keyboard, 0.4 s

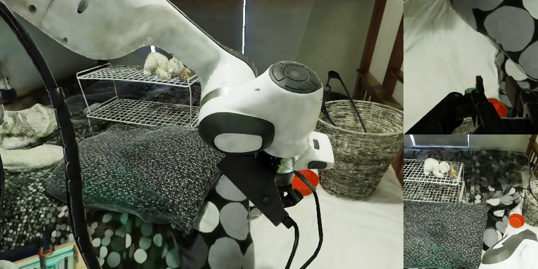R 135 419 461, 4 93 35, -58 -27 77, 32. Camera 617, -2 47 88, 100 5 0

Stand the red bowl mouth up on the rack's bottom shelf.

> d21 f18 w43 i3 q8 l7 x1
